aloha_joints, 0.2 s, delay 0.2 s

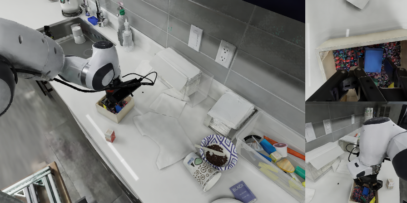R joints 35 12 -4 -128 0 141 -72, 465 279 37, 0 -1 -100, -97 -23 0, 39. Camera 268 -296 769, 37 53 -76, 82 -57 0
[0.617, 0.212, -0.073, -2.237, 0.002, 2.457, -1.264, 0.44]

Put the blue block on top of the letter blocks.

[0.611, 0.207, -0.066, -2.237, 0.012, 2.454, -1.267, 0.44]
